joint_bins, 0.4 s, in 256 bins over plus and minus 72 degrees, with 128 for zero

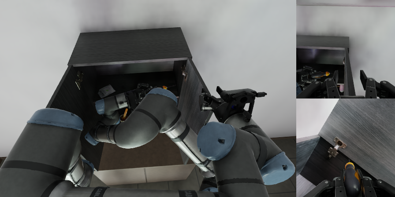R joints -35 -140 -84 41 -40 54, 532 -115 511, 25 -97 4, -59 -19 -78, 31. L joints -6 -77 74 -59 -18 -121, 328 -295 721, 96 4 -27, 5 -100 3, 52. Camera -44 -53 1156, 63 -2 -78, -6 -100 -3

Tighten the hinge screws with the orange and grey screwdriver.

128 128 127 128 128 129 38 128 128 128 128 128 128 153
